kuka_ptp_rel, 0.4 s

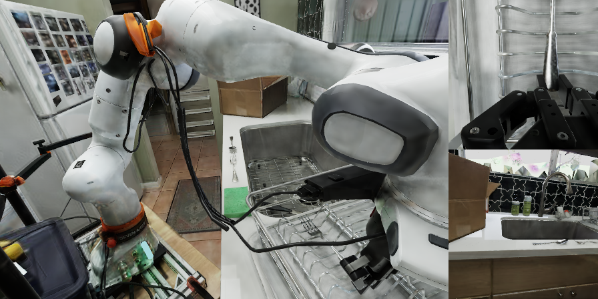R joints -40 30 -44 -92 27 102 28, 178 -599 313, 7 19 -98, 88 -48 -3, 20. Camera -113 -626 683, 60 67 -44, 70 -70 -11

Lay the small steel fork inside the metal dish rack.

PTP_REL {A1 0.27, A2 -0.11, A3 -0.03, A4 -0.67, A5 -0.19, A6 0.75, A7 0.09}
GRIP(0.0)
